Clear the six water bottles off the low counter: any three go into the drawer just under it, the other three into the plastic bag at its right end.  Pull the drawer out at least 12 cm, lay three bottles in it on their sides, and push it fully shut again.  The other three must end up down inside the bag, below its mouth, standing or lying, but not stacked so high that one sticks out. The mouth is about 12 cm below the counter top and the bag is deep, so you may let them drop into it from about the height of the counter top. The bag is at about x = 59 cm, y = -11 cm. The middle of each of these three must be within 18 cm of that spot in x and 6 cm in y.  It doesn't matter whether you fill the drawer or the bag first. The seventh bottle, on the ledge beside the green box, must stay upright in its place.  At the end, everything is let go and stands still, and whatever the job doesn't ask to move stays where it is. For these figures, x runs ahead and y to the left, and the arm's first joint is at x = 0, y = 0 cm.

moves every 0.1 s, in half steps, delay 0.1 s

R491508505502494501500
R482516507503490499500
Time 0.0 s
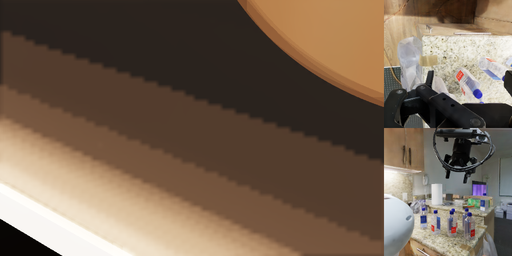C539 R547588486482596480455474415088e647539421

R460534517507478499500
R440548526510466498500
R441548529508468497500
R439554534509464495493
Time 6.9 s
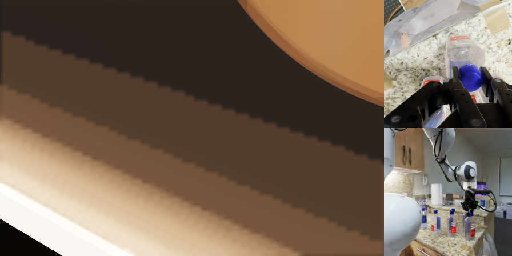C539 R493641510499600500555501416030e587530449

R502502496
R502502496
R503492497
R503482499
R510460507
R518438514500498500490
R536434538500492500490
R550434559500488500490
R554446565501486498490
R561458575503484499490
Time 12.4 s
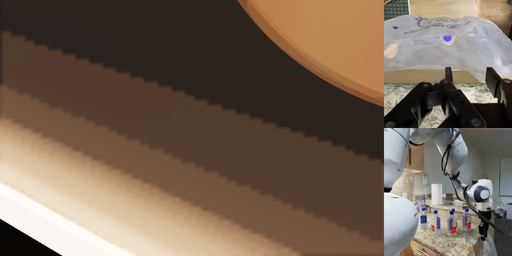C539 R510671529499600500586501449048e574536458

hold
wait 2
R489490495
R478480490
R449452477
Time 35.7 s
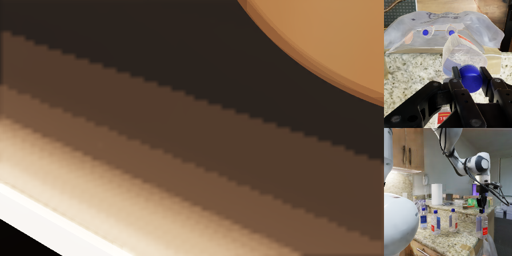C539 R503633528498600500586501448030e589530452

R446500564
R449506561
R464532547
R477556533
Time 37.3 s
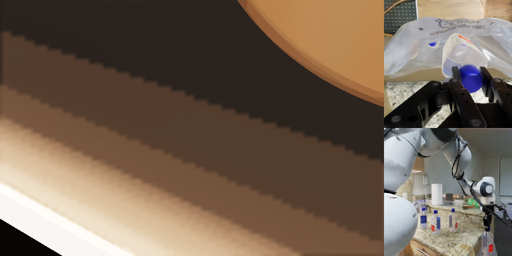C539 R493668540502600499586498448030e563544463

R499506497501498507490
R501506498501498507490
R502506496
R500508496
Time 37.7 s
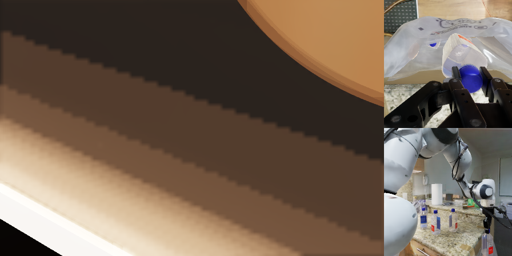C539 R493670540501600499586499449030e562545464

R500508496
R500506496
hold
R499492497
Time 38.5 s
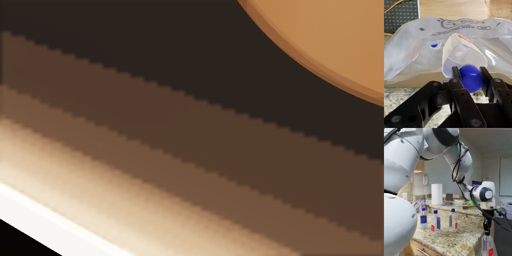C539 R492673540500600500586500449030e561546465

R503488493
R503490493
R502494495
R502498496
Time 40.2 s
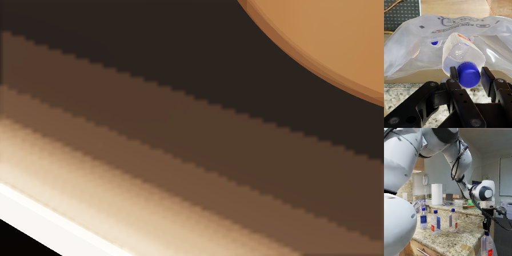C539 R493672539499600500586501449044e563545464

hold
hold
hold
hold
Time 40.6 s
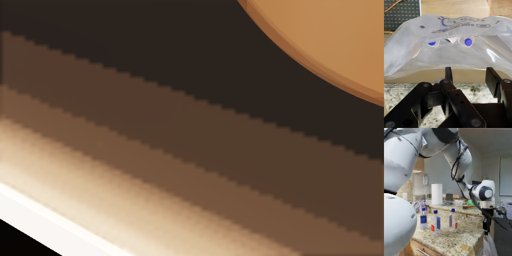C539 R493671539499600500586501449048e563545464

hold
hold
hold
hold
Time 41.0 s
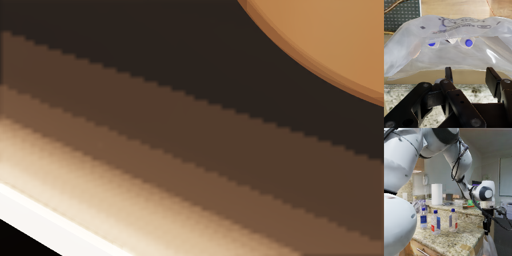C539 R493672539499600500586501450048e562545464

R511496485
R521496472503502499500
R537492446505504498500
R554488423509504500500
R563482406511504500500
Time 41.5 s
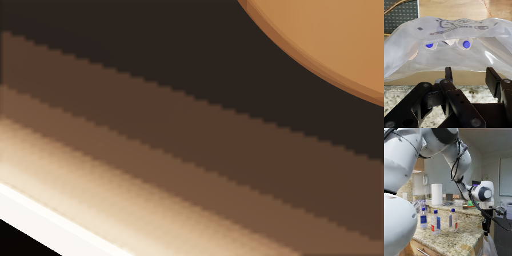C539 R495673537502600503586500449048e564544462

R570476395512502503500
R576474391511502505500
R576474391511502505500
R566476409507502505500
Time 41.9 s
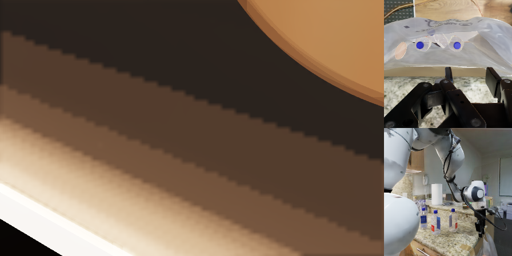C539 R502672525504599510586501449048e570538456

R564478408507502505500
R564478408508502506500
R569480403510502507500
R558484412506502507500
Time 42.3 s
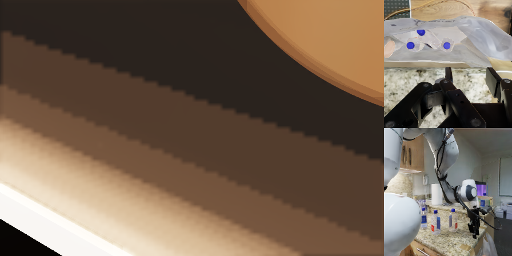C539 R510670515506599515586503449048e580533452

R554484406505502509500
R554482401506502507500
R556484393508502508500
R543486407506502507500
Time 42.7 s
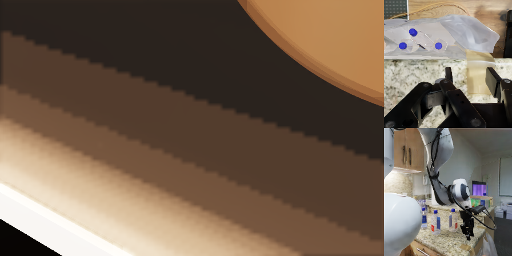C539 R516669505507598520586505449048e589529449

R537486401506502507500
R532488396506502507500
R532488387507500505500
R529490408505500504500
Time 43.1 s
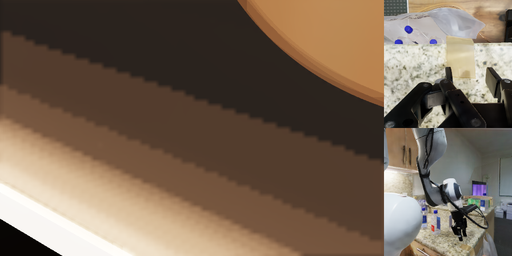C539 R519668493505597524585508448048e596528446

R528490407505500502495
R524490406508502501495
R520492395509502500500
R518494410509502500500
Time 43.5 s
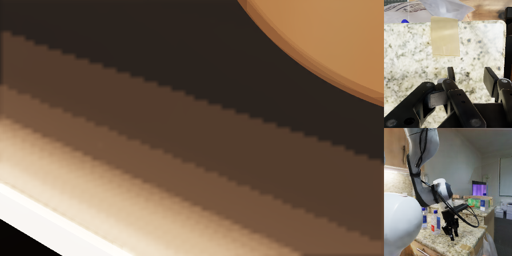C539 R519668481505596528585511449042e600527443

R518494410509502500500
R518496410509502500500
R519496401512502499500
R519496417509500500500
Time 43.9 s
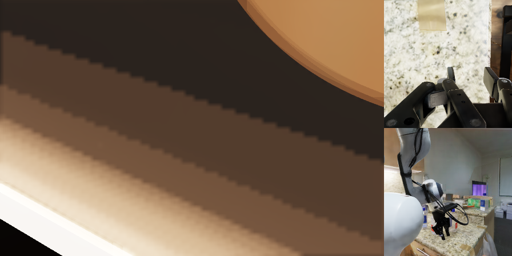C539 R518668468506594532585512449042e601527440

R519496417509500500500
R519496417509502500500
R519496408512502499500
R517496422509502500500
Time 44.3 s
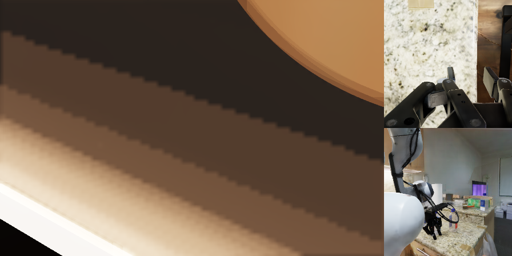C539 R518668456506593538585515450042e600527438

R512498418509504500500
R508502416509504500500
R507506409509504500500
R501518402511504505500
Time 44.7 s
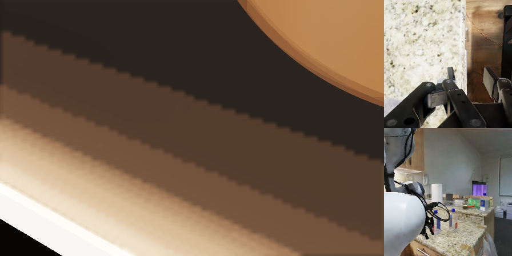C539 R518667444504590543585519451042e599527435

R500530402512504512500
R502528431511502509500
R497540448513500519500
R488548462515498531500
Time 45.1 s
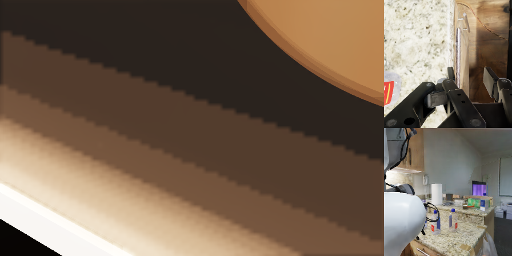C539 R517670431498588548584528453042e594528432

R484560462515496541495
R484572456513494545495
R490580454512492547495
R490582452510492548500
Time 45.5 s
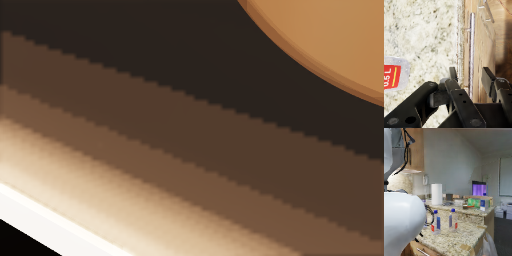C539 R512677427475579556575552460037e585530428

R488580453511492549500
R484578456514494548500
R483576455514494548500
R481580454514492548500
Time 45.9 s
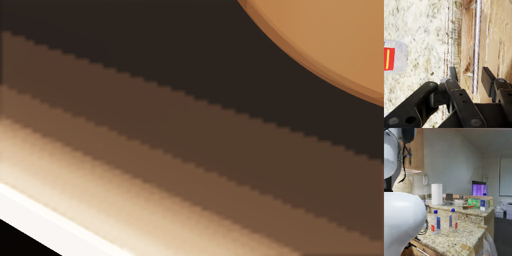C539 R509687422453566559560573467037e571537421

R482578461515492546500
R483576469514494543500
R483568484512496532500
R478558499510498522500
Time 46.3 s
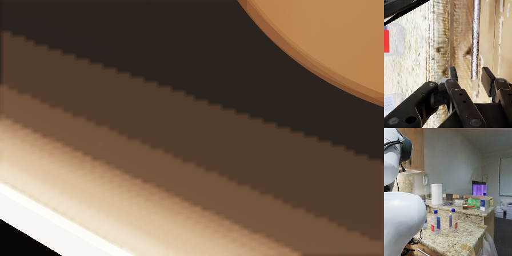C539 R505694417438550561544586474037e559547412

R476544514506500511500
R478532521504500506500
R487520520
R493514516
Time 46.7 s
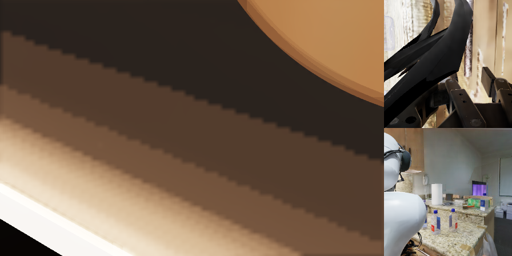C539 R500701417434543562537590477037e552556407

R498512514
R500512515
R502512516
R502512516
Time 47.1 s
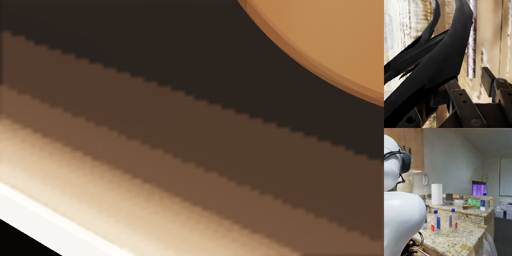C539 R497702418433542562536591478037e550558407

R502514516
R507512514
R510512511
R513510510
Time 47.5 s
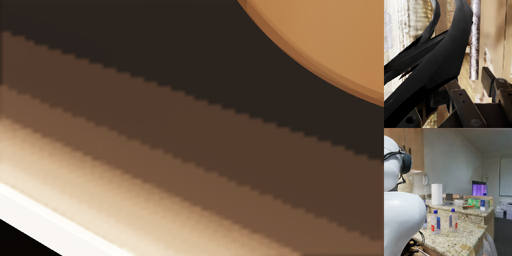C539 R495702419433541562535591478037e550559407

R516510509
R516508509
R516508509
R514508508
R512506507
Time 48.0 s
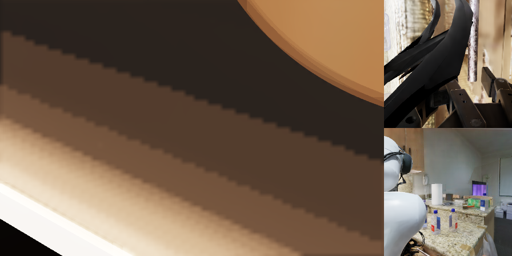C539 R496703420434541562536591478037e549560407

R511502505
R508500501
R505498498
R502496496
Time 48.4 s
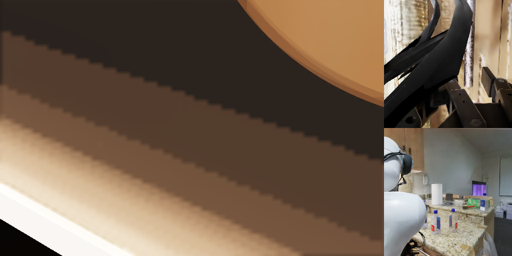C539 R497704421434542563537590478037e549560407

R502494496
R499494497
R498494499
R500494500
R500494500
R500496500
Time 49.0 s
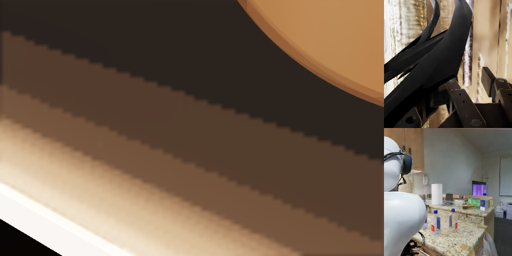C539 R497704420434543562537590478037e549559408

hold
hold
hold
R500500500501500498463
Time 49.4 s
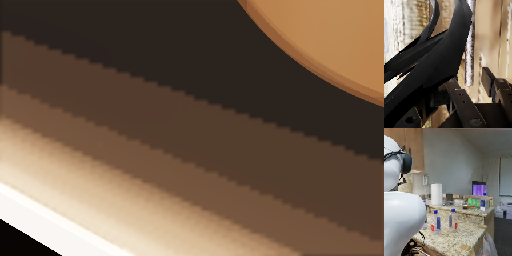C539 R497704420434543562537590478037e549559408

R500500500501502498463
R500500500501502498465
R500500500503500499475
R500500500503500499484
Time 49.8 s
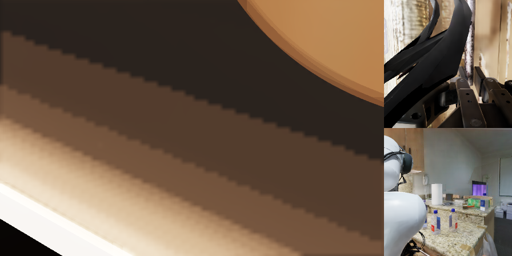C539 R497704420434543562537590477013e549559408

R500500500503500499487
R500500500503500499487
R500500500503500499487
hold
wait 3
